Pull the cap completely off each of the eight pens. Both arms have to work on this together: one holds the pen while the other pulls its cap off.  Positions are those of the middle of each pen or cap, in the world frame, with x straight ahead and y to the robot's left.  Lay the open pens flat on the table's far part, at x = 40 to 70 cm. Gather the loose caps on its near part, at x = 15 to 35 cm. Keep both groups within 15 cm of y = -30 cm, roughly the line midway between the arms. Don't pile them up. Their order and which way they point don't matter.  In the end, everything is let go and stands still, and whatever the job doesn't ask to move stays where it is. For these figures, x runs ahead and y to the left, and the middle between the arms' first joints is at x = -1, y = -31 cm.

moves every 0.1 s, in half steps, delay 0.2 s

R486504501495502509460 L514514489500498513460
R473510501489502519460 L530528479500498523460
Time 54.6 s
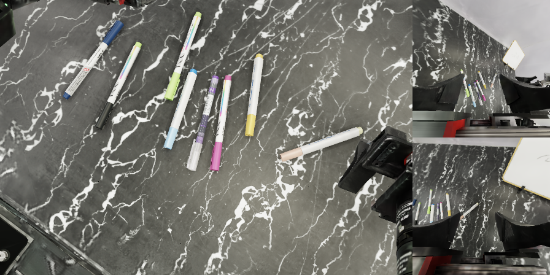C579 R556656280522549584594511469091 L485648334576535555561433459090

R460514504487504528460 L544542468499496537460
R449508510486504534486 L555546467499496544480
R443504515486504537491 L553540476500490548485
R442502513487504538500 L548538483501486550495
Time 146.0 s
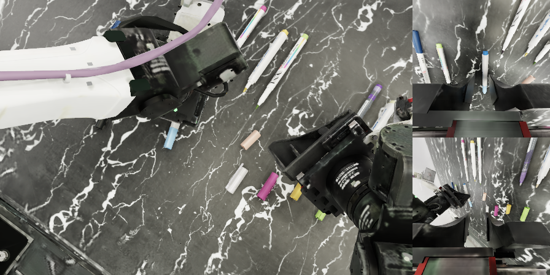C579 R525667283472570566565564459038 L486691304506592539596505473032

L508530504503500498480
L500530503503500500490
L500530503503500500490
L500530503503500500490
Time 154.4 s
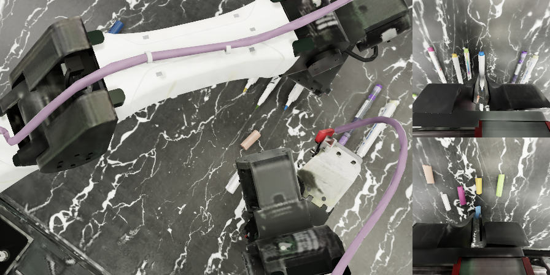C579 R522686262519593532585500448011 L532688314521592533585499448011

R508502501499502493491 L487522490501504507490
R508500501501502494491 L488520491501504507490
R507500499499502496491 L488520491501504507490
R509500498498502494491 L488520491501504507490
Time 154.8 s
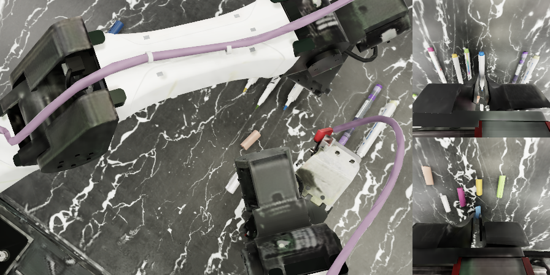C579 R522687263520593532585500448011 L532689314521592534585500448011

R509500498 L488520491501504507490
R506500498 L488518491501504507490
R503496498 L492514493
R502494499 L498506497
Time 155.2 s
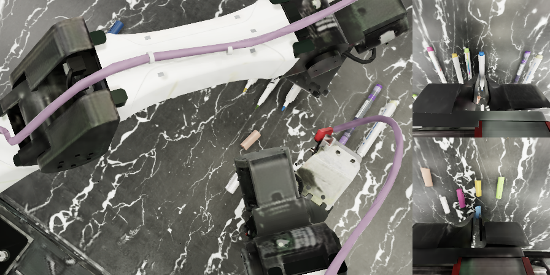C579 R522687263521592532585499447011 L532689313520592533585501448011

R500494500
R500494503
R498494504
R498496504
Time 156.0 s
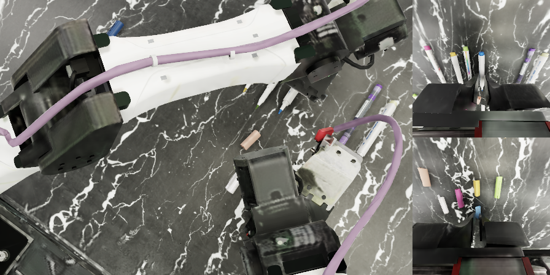C579 R523687263523592531585497447011 L531691312519592534584503446011

R498498501501500502512 L500502500500500500511
R498500501501500502510 L500500500500500500510
hold
hold
hold
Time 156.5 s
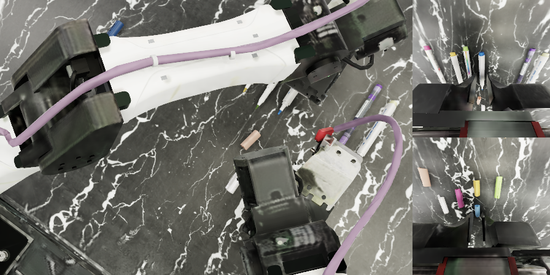C579 R523687263523592531585497447022 L531691312518592533584503446022

R498478501 L498460497
R498456501 L496422495
R498432501502500503500 L482386484500498500500
R500414503505500506500 L472354474502496496500
R500422503509500511500 L439378474502494499510
R501442504511500517500 L417390479502492496510
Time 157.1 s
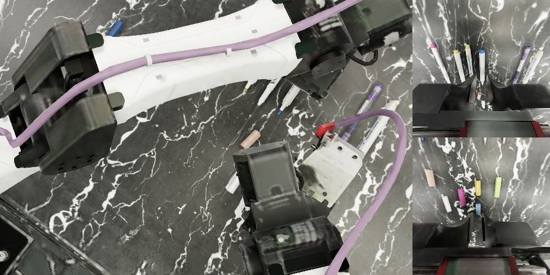C579 R523685263523592531585497447022 L531687312518593533584503446022

R502464503510500520500 L407410489502488493508
R503476508509498521500 L408436503503488490500
R503480513510498523500 L420458518504486486500
R498482517513496523500 L421470526506486485500
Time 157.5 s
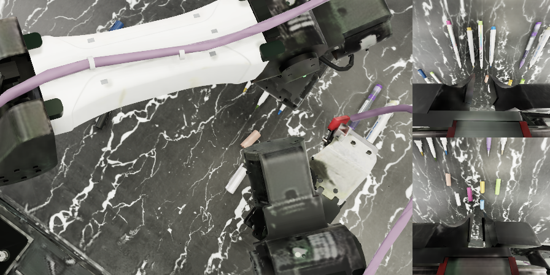C579 R522674265517592536584505446022 L517676307513594532584507446032

R496484521516494523517 L425472528506486485500
R497484522519492524517 L430466525508488484500
R497484522519492524513 L433464525509490483500
R497484525519492524500 L427468524508492484500
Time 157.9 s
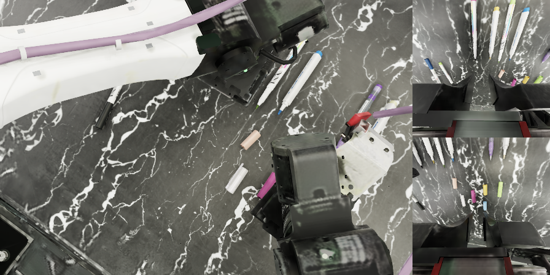C579 R523673268509591540582516445032 L502677308510594533587508452032

R495482527519492524500 L426472525508494484500
R495482527520492522500 L427474524507494487500
R495484527521492524500 L428476521507494487500
R495482527521492524500 L428478519506496485500
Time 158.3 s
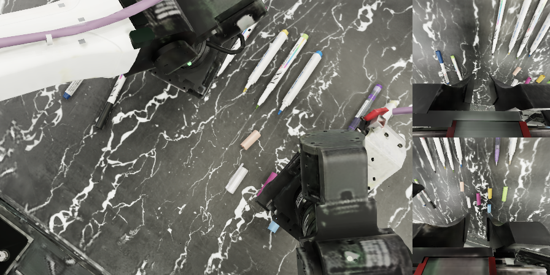C579 R524671271500589546579528446038 L488677311509593535590507457032

R497480528521492524500 L430482517504496486500
R496478531524492524500 L434490516504496486500
R495480529523492523500 L447498517504498486500
R495482527522492521500 L457504511504498489500
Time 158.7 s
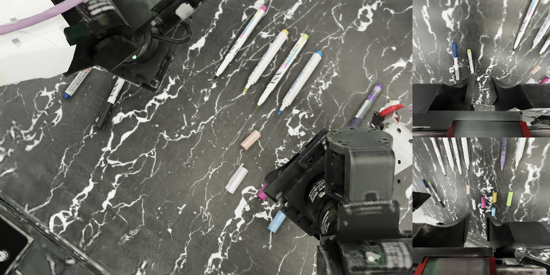C579 R525671275491585552576539448038 L474678313509593537592507461032

R493484521518492516500 L480496510504500489500
R493486521518494516500 L497498510506502488500
R494490518516494518500 L506502508504502486500
R496490518515494516500 L505508506503500488500
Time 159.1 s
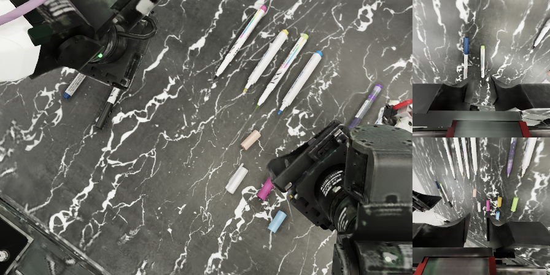C579 R525669278485580558572549451038 L465681314508593537593507464032

R498492517514496517500 L505506506503500488500
R497494515511496514500 L509500508504500489500
R497498512511496514500 L511500507504500489500
R496502511508496514500 L509502505503500490500
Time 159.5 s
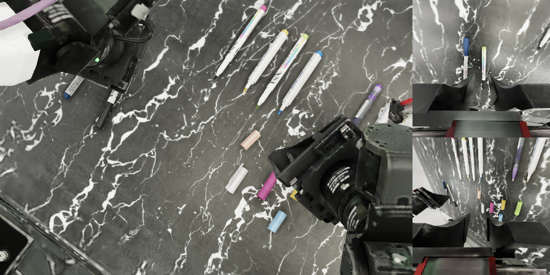C579 R525667281480576562570555455038 L464685314509592538593506464032

R497504510508496514500 L509506505503500490500
R499506511508496514500 L508508504501500492500
R498510507506496511500 L508504504501500492500
R498512504505496509500 L508498504499500493500
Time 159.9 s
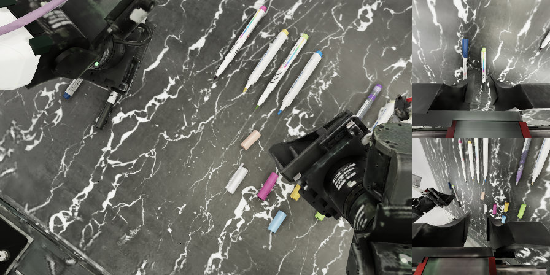C579 R525666282476572565567560457038 L465687314510592539593505464032

R496514501502498506500 L508496504
R497514500502498506500 L507496502
R499514498 L507496502
R499514498 L507496502
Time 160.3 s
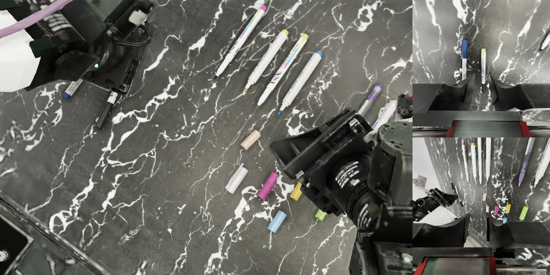C579 R525665283475571566566562458038 L465687314511591539593504464032

R499512498 L507496502
R498508501 L504496502
L504496502
L504496502
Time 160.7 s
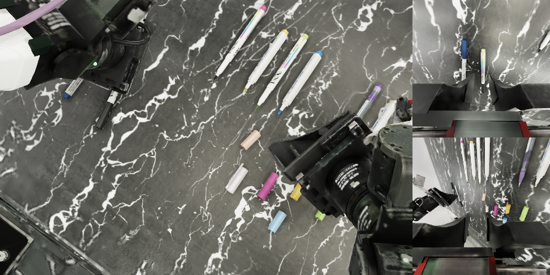C579 R525667283473570566565564459038 L465687315512591539593503464032

L502496503
L502496503
L502496503
L502496503
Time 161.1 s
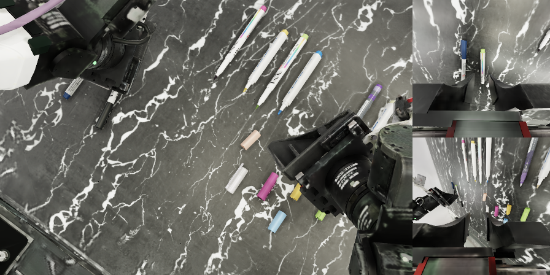C579 R525667283472569567565565460038 L465687315513591538593502464032

L501496502
L501496502
L501496502
L501496502
L502508496
L501520492
L501526492
L497534490
L491538489
L491540489
L490540487
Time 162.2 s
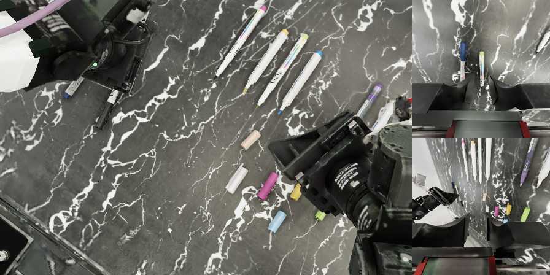C579 R525667283472569567565565460038 L466688315515590540593501464032

L493538488
L491532489
L491526489
L491526489498498504468
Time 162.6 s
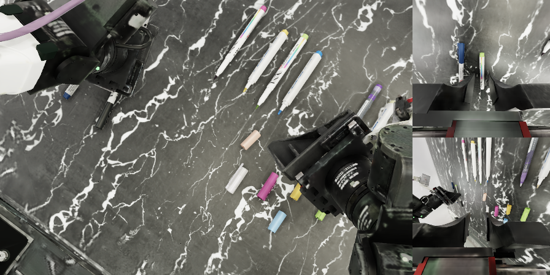C579 R525667283472569567565565460038 L466691315515591540593501464032

L493526488498498504468
L489526486497498505480
L486526483495498507492
L488526484495498507492
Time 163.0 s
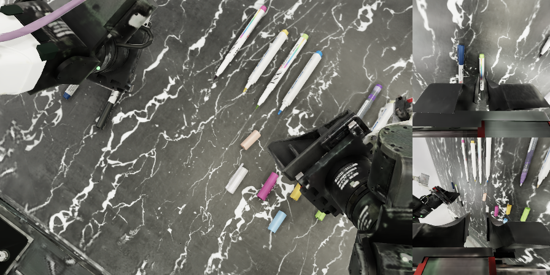C579 R525667283472570566565564459038 L467691316515590541593501464009

L488526484495498507492
L488496484494498505492
L488466484494498505492
L488454484494498505492
L489426483492500503492
L500400490495500497492
L508378497497500490492
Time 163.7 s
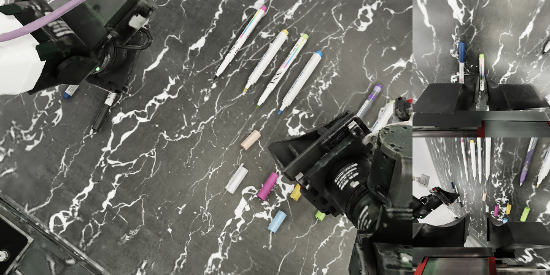C579 R525667283472570566565564459038 L466691315514591540593502464009

L533396487494504482492
L555424472488506479492
L570450463484508477492
L583466460482508474492
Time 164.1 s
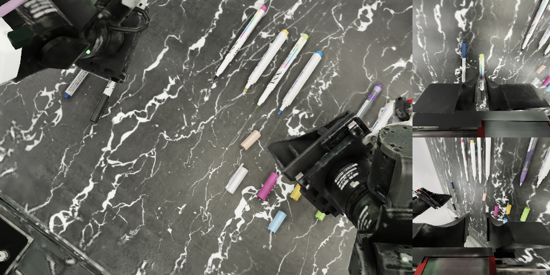C579 R525667283472570566565564459038 L469677315518590539593497462009

L596476463481508472492
L602484465481506469492
L610482472481506466492
L617476474483506462492
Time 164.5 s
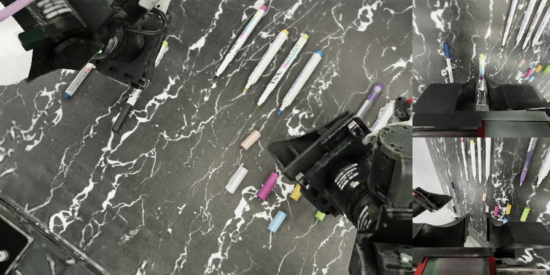C579 R525667283472570566565564459038 L477675311527591532590487459009

L622470477485506461492
L625468478485506458492
L624468476485506458492
L624468476483506460492
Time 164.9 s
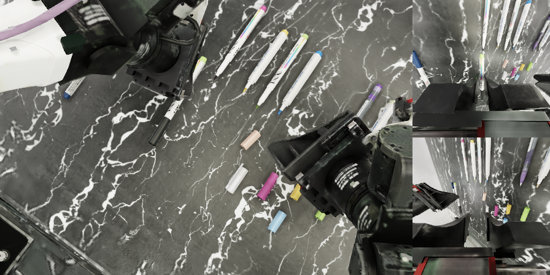C579 R525667283472570566565564459038 L492677306540589521586472457009

L624466476483506460492
L627464476483506460492
L606462480486506463492
L598460482486506466492
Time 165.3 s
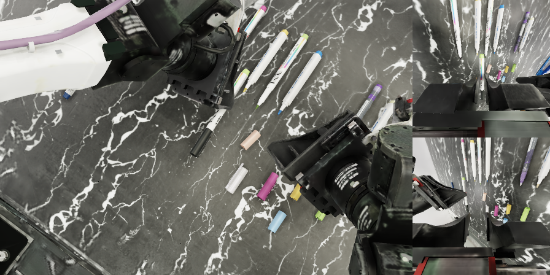C579 R525667283472570566565564459038 L506679302552584513580457458009

L590458485488504469492
L581458487491504472492
R494508505 L571460487493504475492
R489516509 L560460489493504478492
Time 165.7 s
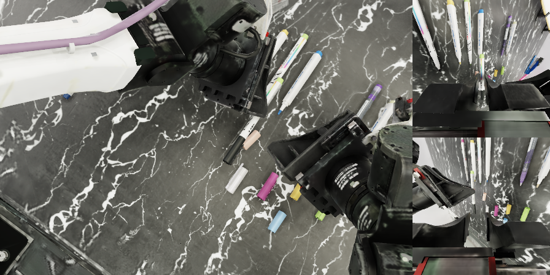C579 R525667283472570566565564459038 L517680300561579507574447460009

R486522511 L552460492494504479492
R486522514 L548460496495504481492
R487512513 L539460495496504485492
R485506517 L533462494497504487492
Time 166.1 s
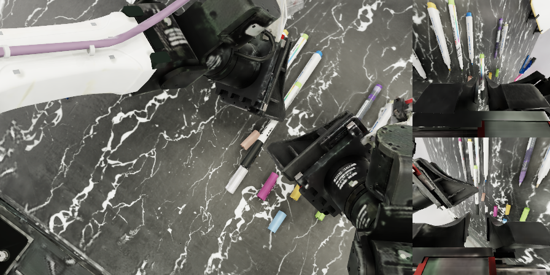C579 R525670283473571565564564458038 L522680298565576504571441461009

R486504518 L529462495499502488492
R485510520 L526464495499502488492
R484512518 L525466496499502488492
R485508517 L523466497499502488492
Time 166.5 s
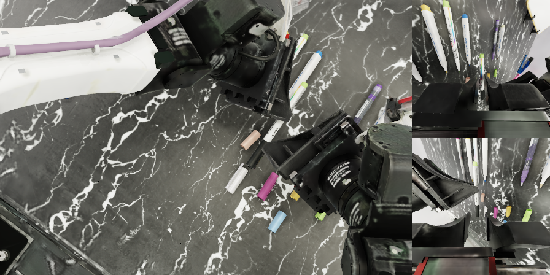C579 R524671284473571565564564458038 L524679298566575503570440461009

R490504513 L522468498500502490492
R491498512 L516476498499502493492
R493498511 L509484498
R493498511 L502494499
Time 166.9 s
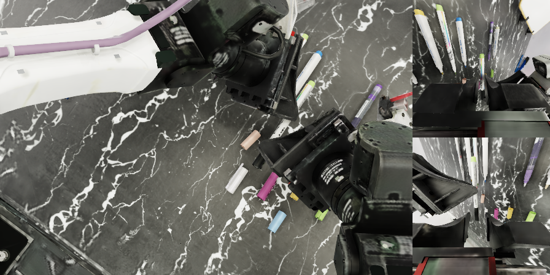C579 R522673285472571565564564458038 L526676298569572503567437461009

R493498511
R493498508
R497500505
hold
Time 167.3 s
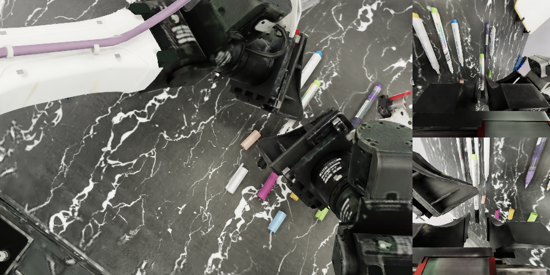C579 R522673285473570566564564458038 L527675298570571502566436461009

hold
hold
hold
hold
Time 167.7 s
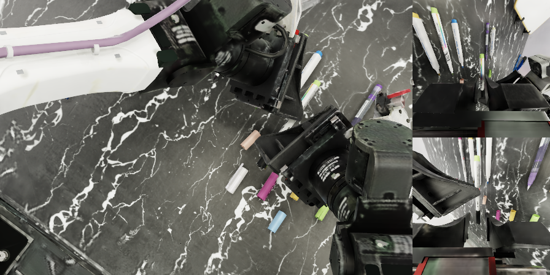C579 R522673286473569567565565459038 L527675298570571502566436461009

R499502498499500498462
R500500500499500498462
R499500498498498501475
R500500497498498501491
R500500497498498501491
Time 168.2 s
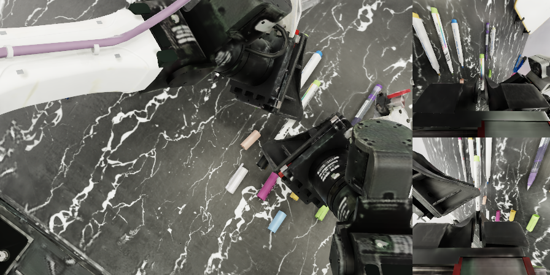C579 R522673286473569567565564459010 L527675298570571502566436461009

R500500500498500501491
R487498480492494503491 L510500520508494497492
R473498463488488507491 L524500537512488493492
R462496446483484511491 L535502554515484490492
R450496430480480513491 L549502568520480487492
R442492421478478515491 L558500579520478484492
R434486417481476515491 L562494594525478483492
R466482425484484500491 L553494573526484497492
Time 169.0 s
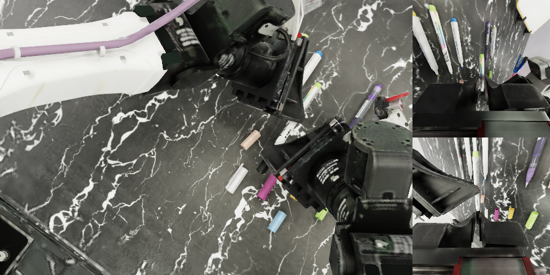C579 R521674283471572563564563457010 L529676299570571504567437461009

R508480435486494483491 L540504550526490517492
R539486439486500466491 L530520532527496535492
R553492435482502455491 L515540519528498549492
R560498434482502448491 L497562505527502557492
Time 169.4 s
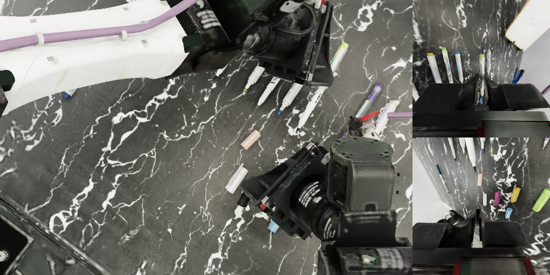C579 R515674274467578553567559455010 L538672310572567518567438459009

R563498435481500446491 L481578502525500564492
R566498438482500445491 L469582506526500566492
R567500440484500444491 L466578509526498566492
R562510449484500444491 L461574508528498565492
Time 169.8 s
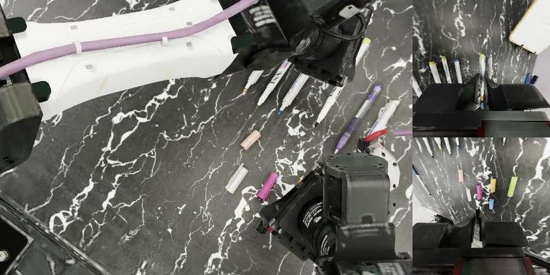C579 R522676265485589544576539448010 L544674310560575526575456451009

R555518457485500446491 L461568508527498563492
R546520464487500454491 L458560505522498554492
R536526472489500463491 L457558506518498545492
R530532476489500470491 L455556508515498539492
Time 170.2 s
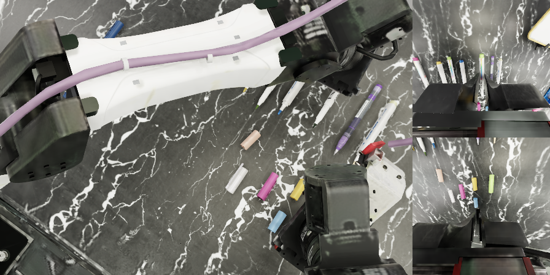C579 R527678260505593538583517447010 L545679311543583535582479447009

R524536479489500476491 L462550510513498533492
R520532484491498479491 L472544509511500527492
R517522492495500484491 L475540507509500524492
R515516496499500486491 L477540503508500519492
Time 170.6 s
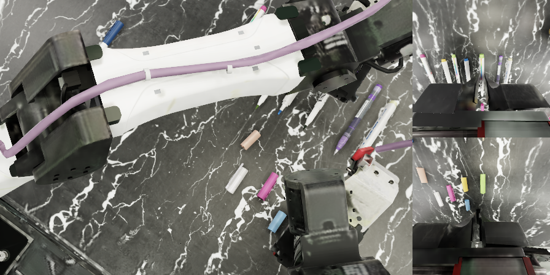C579 R529682257516593533584504446010 L542683311533586539584492447009

R513516497500500490491 L478542505508500517492
R512518496500500490491 L480544503507500515492
R510516497499500493491 L480546503507500515492
R510510497499500493491 L481546502505500516492
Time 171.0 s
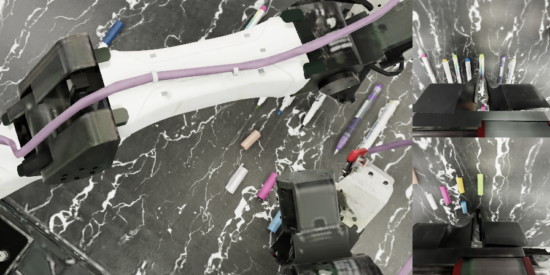C579 R530685257519593531584501446010 L541685312530586540585496447009

R509504498501500494491 L481546502504500515492
R509502498501500494491 L481546502504502515492
R509502495499500493491 L481540502506502513492
R509502495499500493491 L481538502506502513492
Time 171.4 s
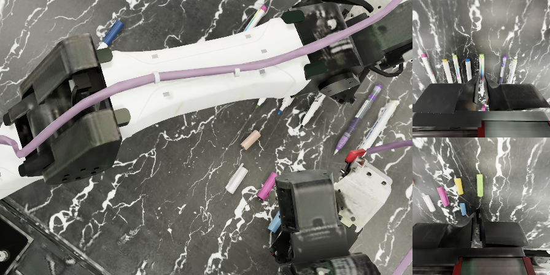C579 R530687257520593531584500446010 L541685312529587541585496447009

R509502495499500493491 L483536501504500512492
R506500495 L487530500503500510492
R504500499 L493518501
L497504502
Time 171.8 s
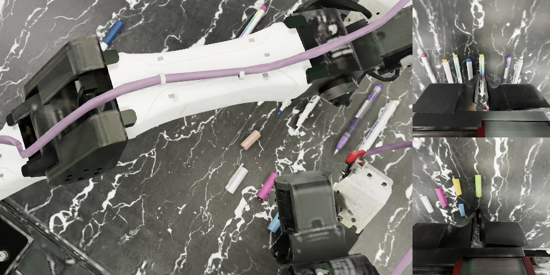C579 R531687256522593531584498446010 L540689312526587542584501446009

L498494501
L498494501
L498494501
L498494501
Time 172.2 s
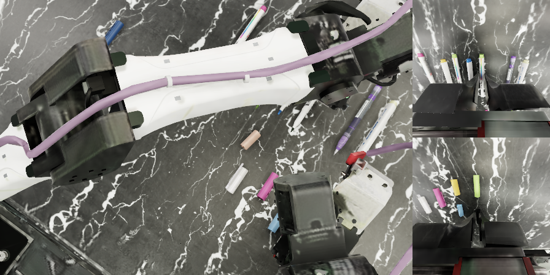C579 R531687256523592531584497446010 L539691312524587542584503446009

L500496500
L500496500
L500496500
L500496500
L500496500
R498498501501498502514 L500496500499500498514
R498498501501498502512 L500496500499500498513
R498498501501500502511 L499496498499500498511
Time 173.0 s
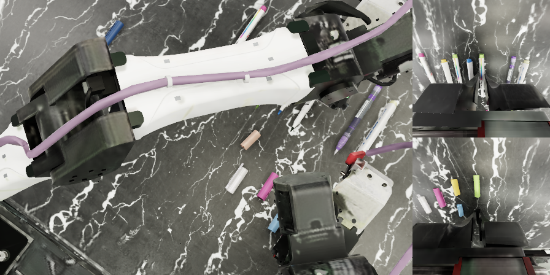C579 R531687256523592531584497446010 L539691312524587543584503446009

L500496497
L502494499
L502494499
R499484498 L500464497
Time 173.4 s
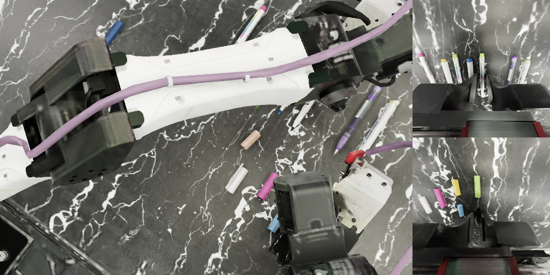C579 R531687256523592532585497447022 L539691312524587543584503446021

R499468498 L501434494
R499462498 L499420493
R498438501 L488384484
R498416507 L475364474
R498418517507500509500 L443382476498500497511
R498432520508500514500 L426402484499500496511
